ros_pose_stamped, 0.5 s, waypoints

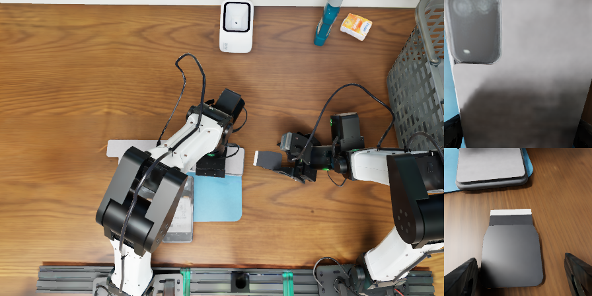R 297 -98 15, 21 78 -59, 97 -25 2, 63. L 306 71 16, 0 1 -100, 99 -14 0, 76. Camera 41 60 919, 31 -1 -95, -5 -100 0
right_pose: {position: {x: 0.2973, y: -0.0981, z: 0.0154}, orientation: {x: -0.702, y: -0.549, z: -0.363, w: 0.271}}
right_gripper: {position: 0.0630}
left_pose: {position: {x: 0.3057, y: 0.0709, z: 0.0162}, orientation: {x: -0.754, y: -0.657, z: -0.004, w: 0.005}}
left_gripper: {position: 0.0756}

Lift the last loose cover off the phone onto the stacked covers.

right_pose: {position: {x: 0.2997, y: -0.0408, z: 0.0531}, orientation: {x: -0.675, y: -0.572, z: -0.367, w: 0.288}}
right_gripper: {position: 0.0933}
left_pose: {position: {x: 0.3058, y: 0.0698, z: 0.0132}, orientation: {x: -0.754, y: -0.657, z: 0.002, w: 0.008}}
left_gripper: {position: 0.0622}
